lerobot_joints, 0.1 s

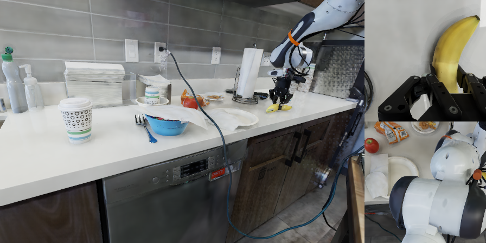R joints -23 30 -21 -110 15 139 -117, 458 -423 21, 0 0 -100, -90 44 0, 36. Camera 253 732 291, 56 -74 -36, -78 -62 7
{"j1.pos": -22.8, "j2.pos": 30.0, "j3.pos": -20.8, "j4.pos": -110.3, "j5.pos": 15.1, "j6.pos": 138.6, "j7.pos": -116.8, "grip.pos": 41}

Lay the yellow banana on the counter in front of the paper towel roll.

{"j1.pos": -22.9, "j2.pos": 30.1, "j3.pos": -20.7, "j4.pos": -110.4, "j5.pos": 15.1, "j6.pos": 138.7, "j7.pos": -116.8, "grip.pos": 70}
